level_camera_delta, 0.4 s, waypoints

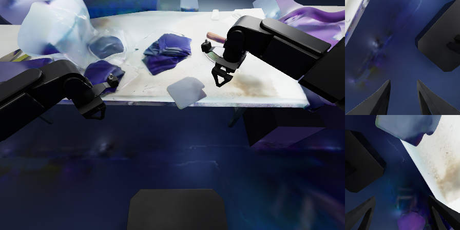R 187 415 399, 1 100 0, 56 0 83, 79. L -251 442 264, 0 100 0, 64 0 -77, 39. Base. Camera 636, 0 87 50, 100 0 0

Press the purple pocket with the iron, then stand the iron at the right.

R500500500500500500501 L500500500500500500501 B519495500
